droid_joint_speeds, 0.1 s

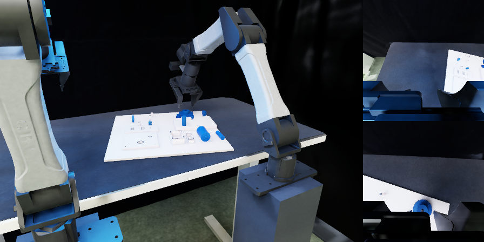R joints 1 125 101 -35 0 0, 508 -243 51, 52 0 -85, 2 -100 1, 60. L joints 0 72 70 -42 0 -1, 329 249 209, 71 0 -70, 2 -100 1, 74. Camera -364 195 344, 85 -40 -35, -43 -90 -1

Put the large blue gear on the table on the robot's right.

[0.00, 0.00, -0.01, 0.01, 0.00, 0.00, 0.20, 0.00, 0.00, 0.00, 0.00, 0.00, 0.00, 0.00]
